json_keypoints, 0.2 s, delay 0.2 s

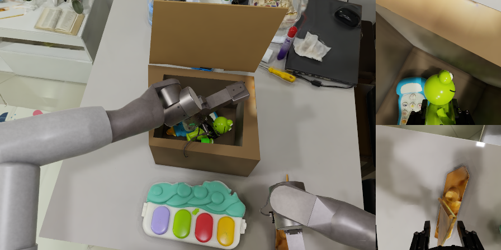R 294 -278 87, 7 -31 -95, -17 93 -31, 45. L 526 -47 84, 22 -35 -91, -86 -51 -1, 39. Camera 161 -24 927, 39 6 -92, 14 -99 0
{"right": {"points": [285.9, -240.9, 201.1, 299.4, -308.2, 97.4, 288.3, -247.1, 76.9]}, "left": {"points": [499.8, -5.0, 192.9, 500.5, -62.3, 83.5, 551.0, -32.5, 83.9]}}

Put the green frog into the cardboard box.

{"right": {"points": [285.8, -245.4, 186.9, 297.8, -311.9, 82.6, 287.1, -251.2, 62.7]}, "left": {"points": [498.6, -5.2, 173.8, 515.4, -52.4, 64.3, 532.7, -42.2, 64.4]}}
